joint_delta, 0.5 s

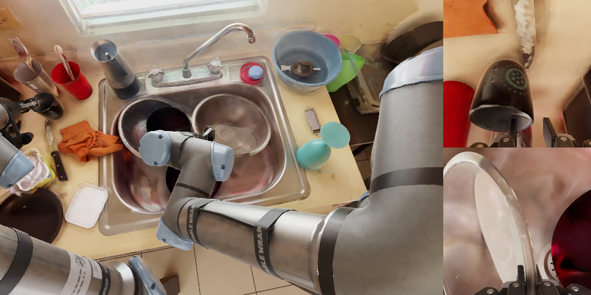R joints -29 -114 -116 -52 62 202, 457 -26 141, 31 -39 -86, -57 65 -50, 11. L joints -55 -113 -121 1 72 -162, 642 497 238, 65 8 -76, -16 99 -4, 30. Camera 146 -5 895, 36 -7 -93, -18 -98 0

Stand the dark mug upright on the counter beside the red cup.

R503415486597500505489 L555791401294469548546
